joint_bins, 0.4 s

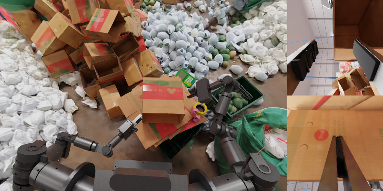R joints 149 -71 -67 -56 24 122 89, 608 -324 911, -2 62 -78, -100 -3 0, 0. L joints 56 67 3 -105 55 64 -1, 400 37 951, 76 -65 0, -1 0 -100, 50. Camera -32 -8 2031, 49 2 -87, 6 -100 1

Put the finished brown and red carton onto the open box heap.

128 128 128 128 128 128 128 0 128 140 121 142 125 121 131 133
